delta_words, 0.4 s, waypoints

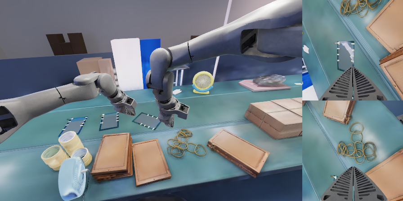R 91 458 510, 19 92 35, -45 39 -80, 0. L -133 459 632, 25 85 46, -41 52 -75, 0. Base. Camera 632, -2 50 87, 100 4 0

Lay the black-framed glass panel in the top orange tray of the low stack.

R left 1 away 1 tipaway 0 L right 0 tipaway 0 B517509497
